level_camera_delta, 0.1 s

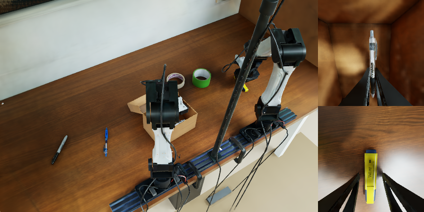R 416 1029 1013, -9 97 23, 94 1 34, 49. L 52 1014 725, 27 96 6, 57 -10 -82, 10. Camera 1045, 0 77 64, 100 0 0

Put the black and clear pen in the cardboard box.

R500503497499500500456 L498502501499499501512
